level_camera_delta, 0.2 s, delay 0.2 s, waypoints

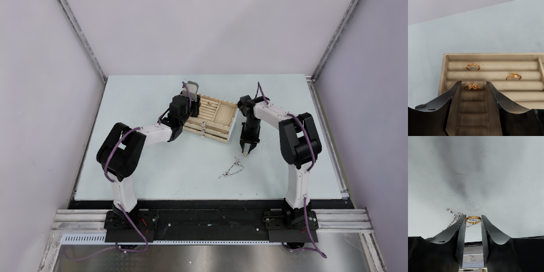R 176 916 474, -1 100 -9, 97 -1 -25, 20. L -47 814 659, 35 26 90, 93 -1 -36, 32. Camera 952, -1 86 51, 100 1 0

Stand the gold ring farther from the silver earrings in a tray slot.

R500474500504501501490 L500470505512499497501
